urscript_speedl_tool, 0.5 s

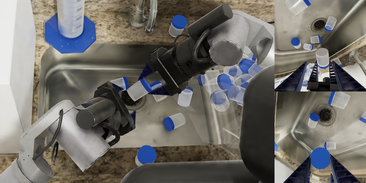R 159 771 410, -43 90 6, 66 37 -65, 45. L 104 760 351, 39 73 56, -55 -31 78, 63. Camera 954, 15 88 44, 99 -17 0

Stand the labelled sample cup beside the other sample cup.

speedl(in_tool([0.231, -0.013, -0.122, 0.04, 0.52, -1.13]), a=5) # right
rq_move(175) # right
speedl(in_tool([-0.032, -0.139, 0.209, 0.68, -0.13, -0.09]), a=5) # left
rq_move(98) # left
